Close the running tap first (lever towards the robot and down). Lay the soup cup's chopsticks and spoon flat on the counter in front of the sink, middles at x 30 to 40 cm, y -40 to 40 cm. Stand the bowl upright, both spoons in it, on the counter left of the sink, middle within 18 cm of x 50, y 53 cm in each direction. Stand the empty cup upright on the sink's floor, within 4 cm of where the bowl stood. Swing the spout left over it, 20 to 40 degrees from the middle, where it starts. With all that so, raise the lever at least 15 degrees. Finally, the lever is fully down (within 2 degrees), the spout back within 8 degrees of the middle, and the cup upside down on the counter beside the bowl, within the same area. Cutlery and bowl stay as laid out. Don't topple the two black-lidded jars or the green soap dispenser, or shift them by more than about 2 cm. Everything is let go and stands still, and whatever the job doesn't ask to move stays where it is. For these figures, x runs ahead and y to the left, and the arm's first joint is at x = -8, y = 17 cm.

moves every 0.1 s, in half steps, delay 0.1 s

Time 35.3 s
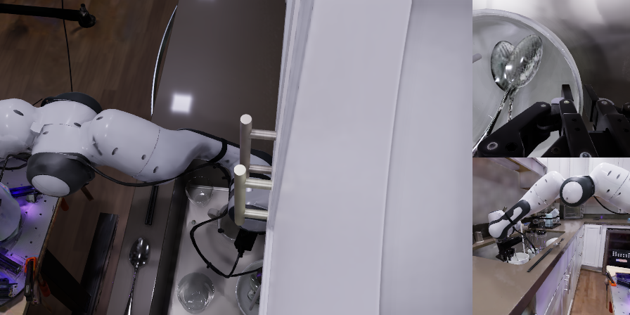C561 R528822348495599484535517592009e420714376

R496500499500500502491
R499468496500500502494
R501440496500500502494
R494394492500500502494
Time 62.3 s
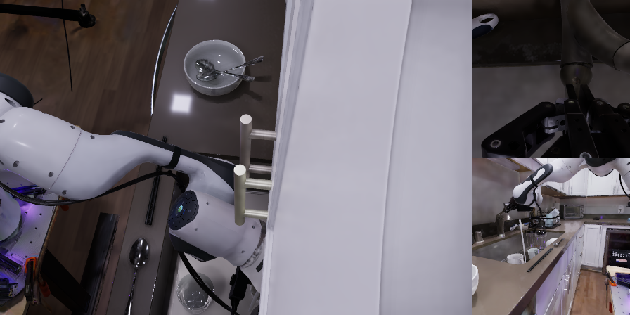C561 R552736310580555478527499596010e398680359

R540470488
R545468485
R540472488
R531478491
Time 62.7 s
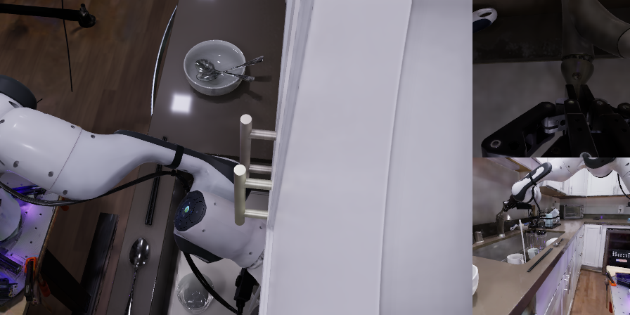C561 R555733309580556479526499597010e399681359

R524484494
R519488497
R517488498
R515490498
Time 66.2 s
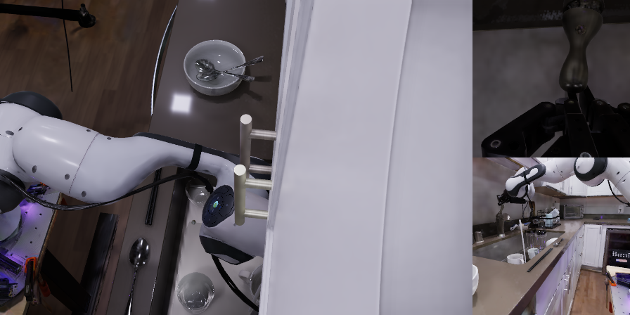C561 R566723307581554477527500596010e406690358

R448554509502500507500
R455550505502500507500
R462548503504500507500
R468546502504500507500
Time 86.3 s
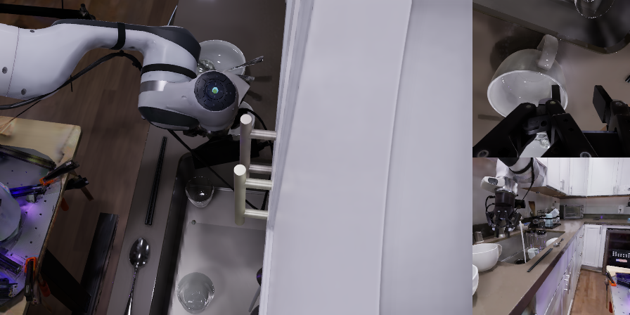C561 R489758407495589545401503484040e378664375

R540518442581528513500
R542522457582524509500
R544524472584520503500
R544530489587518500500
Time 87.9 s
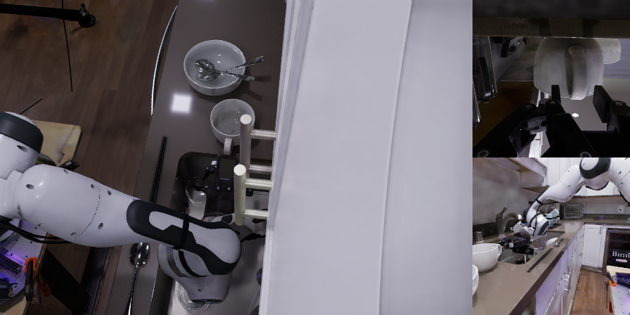C561 R498769401512500599401500512040e401691346

R501502494
R499504496
R497504497
hold
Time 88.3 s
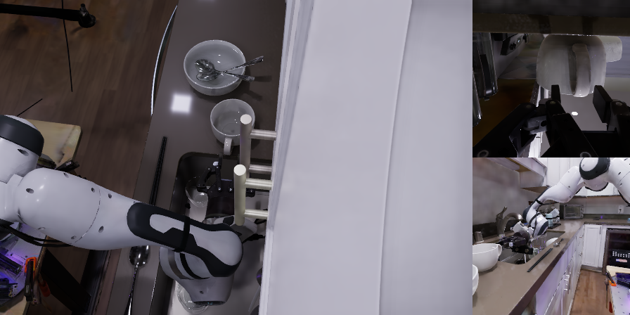C561 R498769401511499599401500511040e401692345

hold
hold
hold
hold
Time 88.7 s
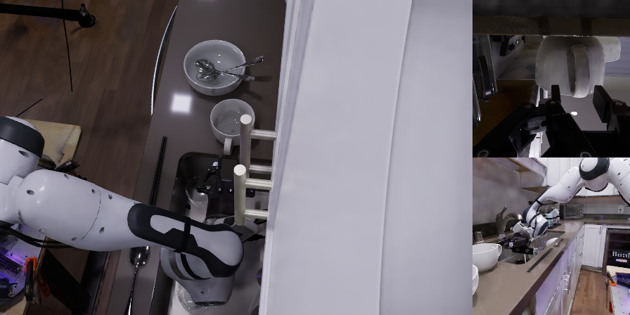C561 R498769401511499599401500511040e401692345

hold
R496500530500504500500
R495500559500506500500
R497502576498506500500
R503504583496508499500
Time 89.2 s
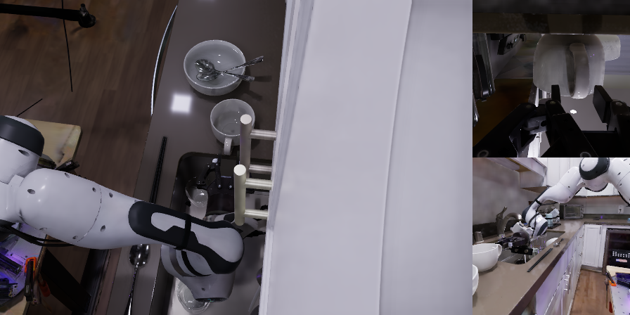C561 R498769406510497599400499510040e401692346

R503506561494508499500
R504506534494508499500
R501506511493510496500
R501506502495510497500
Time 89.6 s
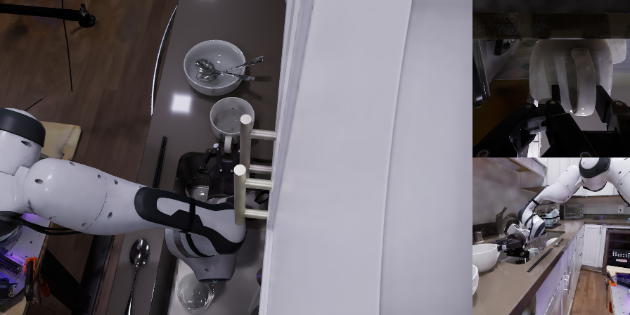C561 R498769413509497600400498509040e402691348

R500506502495510497500
R500506502495510497500
R498506501495508497500
R498504501494506499500
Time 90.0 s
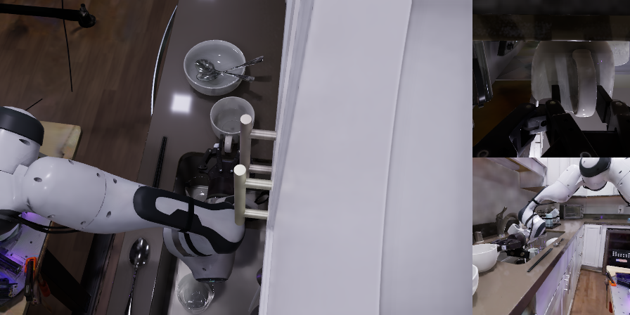C561 R499769413512498599401499512040e402690349

hold
hold
hold
hold
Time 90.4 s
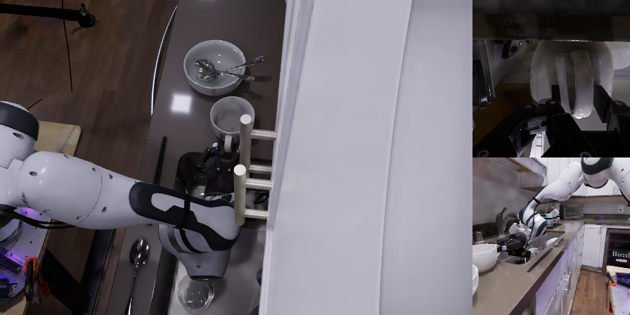C561 R498769413514500599401500514040e401688349

hold
hold
hold
hold
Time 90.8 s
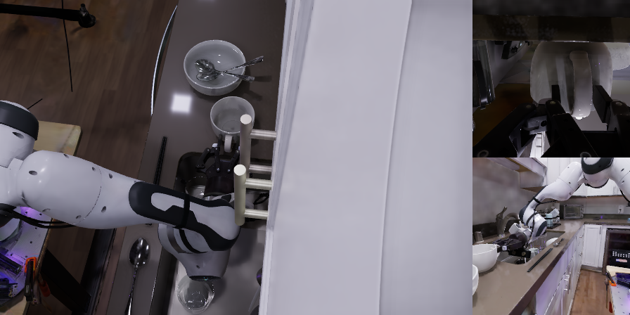C561 R498769413514501599401500514040e400688350

hold
R504500499
R504500499502498499460
R504500499502498499460
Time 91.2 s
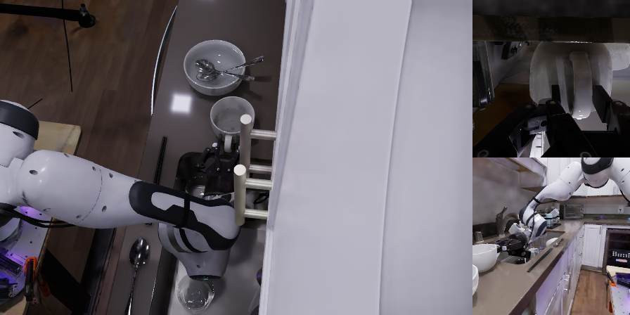C561 R498770413514501599401500514037e401688350

R504500499502498499464
R502500500502498500473
R501500502502498500479
R500500502502498500479
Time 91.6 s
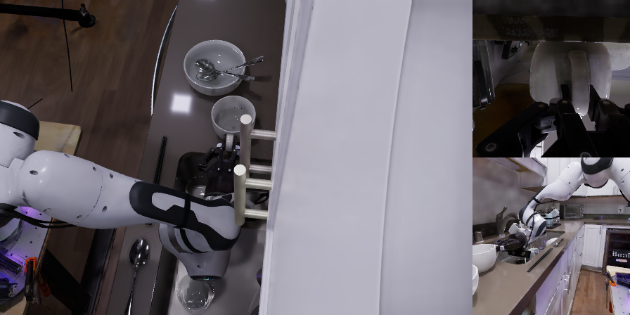C561 R498769413514501599401500514021e401688350

R500468502503498511479
R500434502505498522490
R498432500509500560490
R496430501515500595490
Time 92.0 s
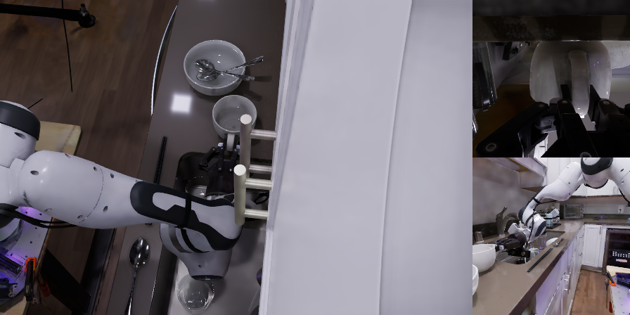C561 R499768413514501599401490514021e401688350

R493436502519500620490
R489444501522500632490
R487452501522500638490
R487456501524502640490
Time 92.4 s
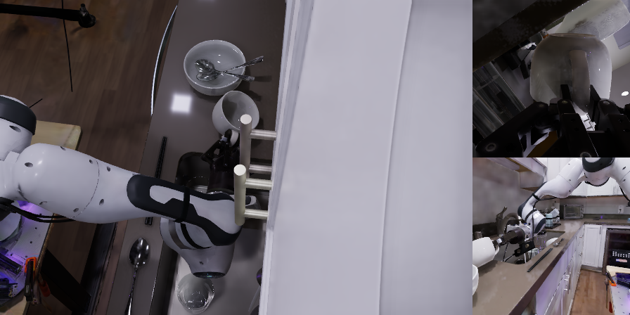C561 R500765413513502599426434511021e400686351

R487458501524502640490
R487458501524502640490
R485462500523502642490
R485464500525502643490
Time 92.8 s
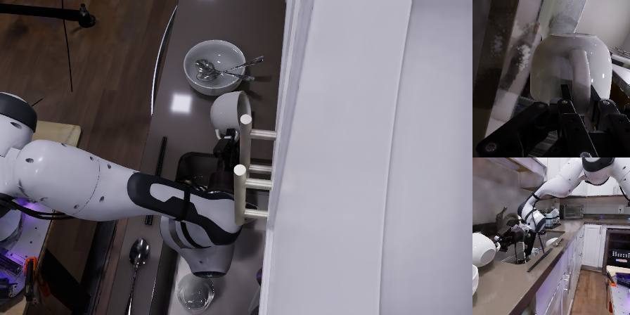C561 R500765413513502599486401504021e400686353

R485468500525502643490
R487470501525502643490
R487480501525502645490
R487488501525502645490
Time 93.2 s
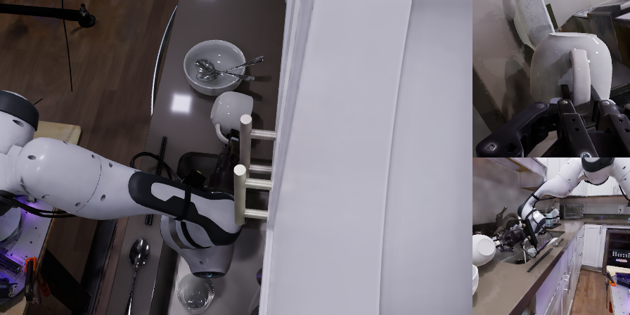C561 R500766413513502599553416495021e401686354

R487498501524502638490
R490506499525504635490
R492506500524504616490
R494504500522504599490
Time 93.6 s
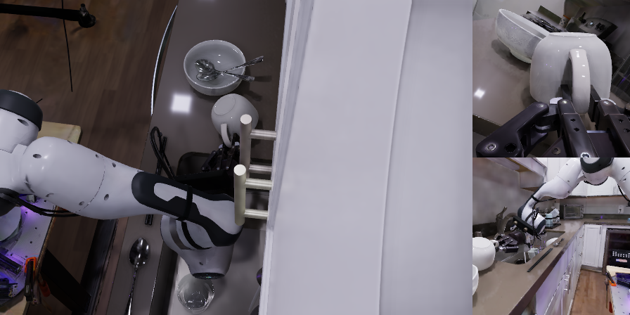C561 R499771413513504599593466489021e402687354

R496502501519502573490
R498504500516502552490
R500504500512502532490
R502506499510502519490
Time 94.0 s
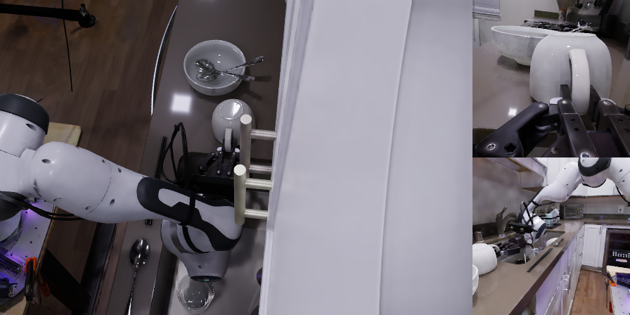C561 R498777414514503599599494487021e404690354

R504508499509500513490
R504512499508500510490
R503510497504500507490
R503508497502500507490
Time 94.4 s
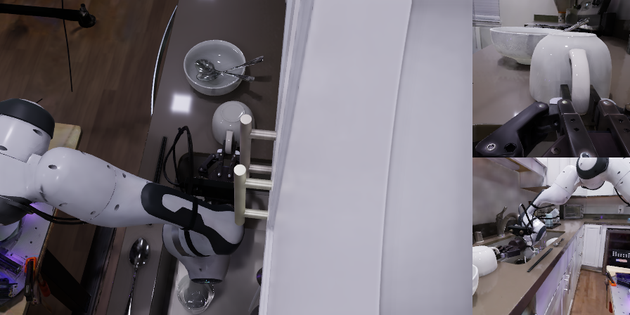C561 R498778414513500599599498487021e405692353

R501506496502502507490
R501506496
R501504496
R501504496
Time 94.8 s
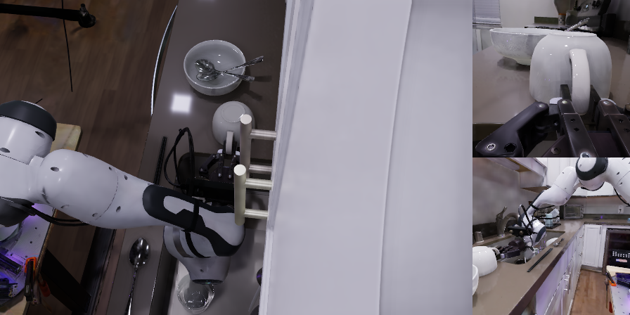C561 R498779414513500599599498487021e406693353

R500504498
R500504498
R500504498
R499504498
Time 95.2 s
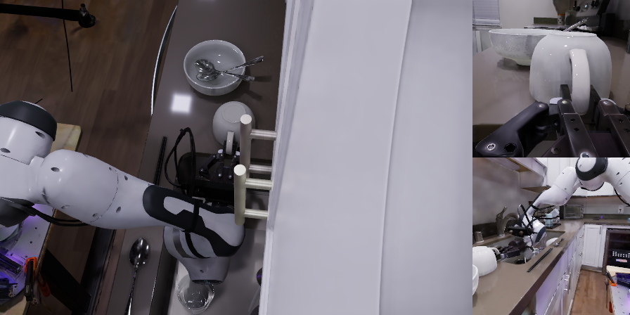C561 R499779414514499599599500486021e406693353

R499504498
R499504498
R499504498
R499504498
R498504500498500500539
R498504500498500500539
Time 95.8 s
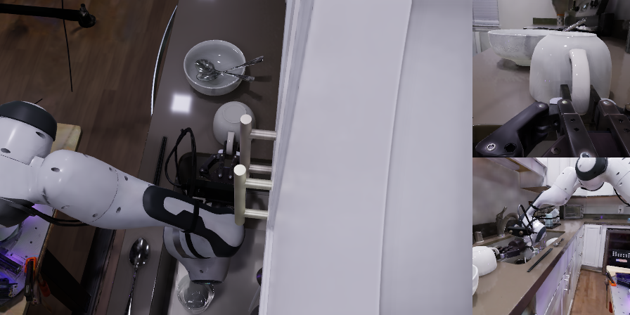C561 R499779414514499599599500486021e406693353

R498504500498500500539
R499498504498498500530
R495474470499498498521
R491456432499498498512
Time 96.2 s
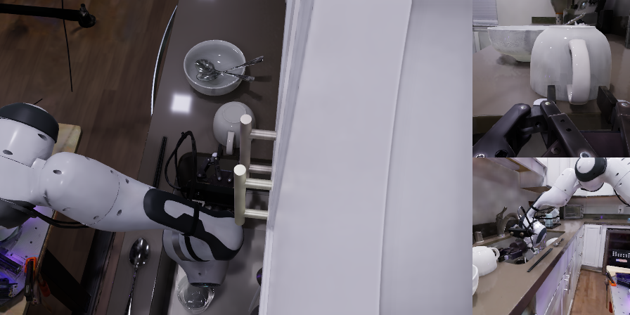C561 R498781412515500599599502485056e405693352

R486416416499498498523
R481378413500496498519
R481374437500494498524
R478386465499494498516
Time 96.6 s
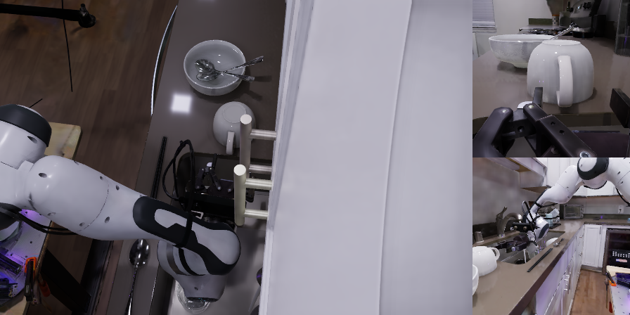C561 R499770400517499599599501483081e402689350

R478424490499494498507
R474456504498494500500
R474480506500494500500
R474488506502494500500
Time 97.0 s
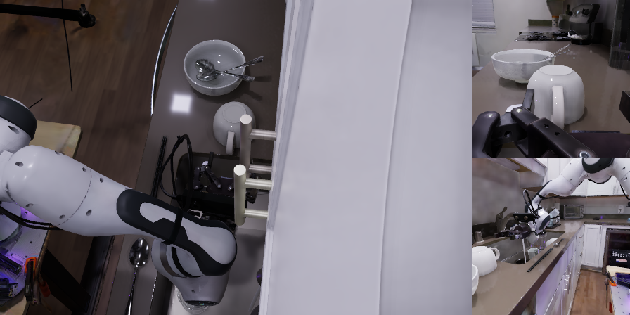C561 R499762398517501599599500483088e398685351

R476490504502494500500
R479488503500494498500
R483486502
R488488499
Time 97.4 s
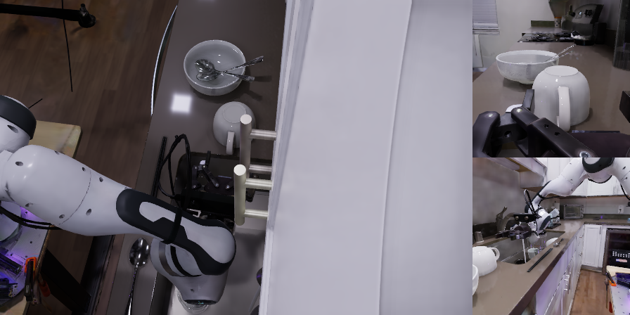C561 R497762399515500599599501485088e398684351

R492490498
R495496497
hold
hold
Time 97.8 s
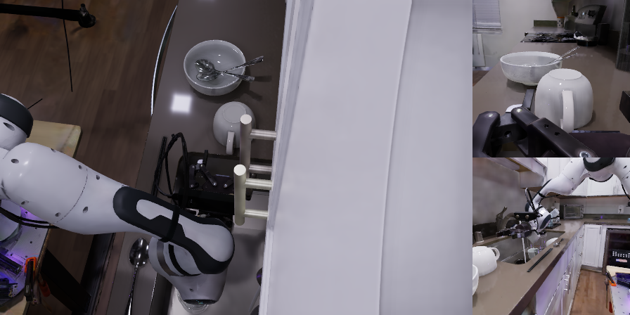C561 R496760398514500599599500486088e397683351

hold
hold
hold
hold
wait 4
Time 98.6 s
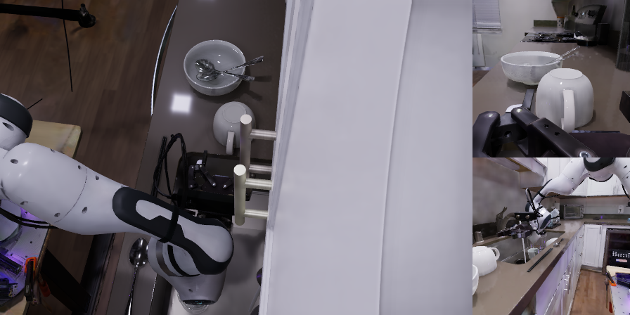C561 R496760398514500599599500486088e397683351

hold
hold
hold
hold
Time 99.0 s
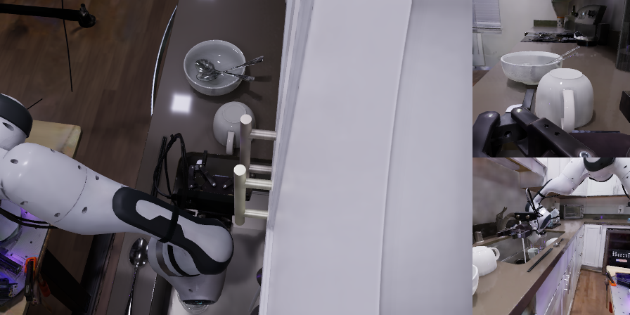C561 R496760398514500599599500486088e397683351

hold
hold
hold
hold
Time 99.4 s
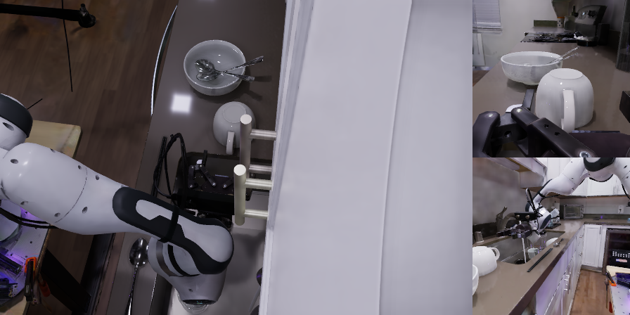C561 R496760398514500599599500486088e397683351

hold
hold
hold
hold
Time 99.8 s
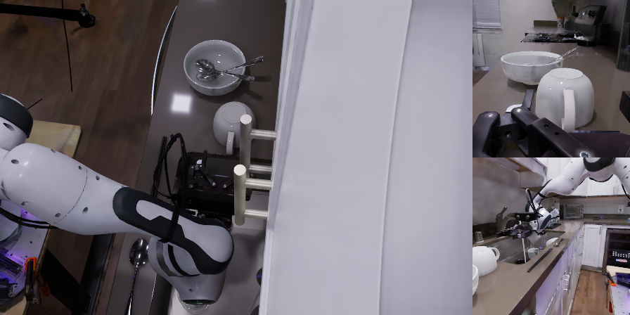C561 R496761399514500599599500486088e397683351

done
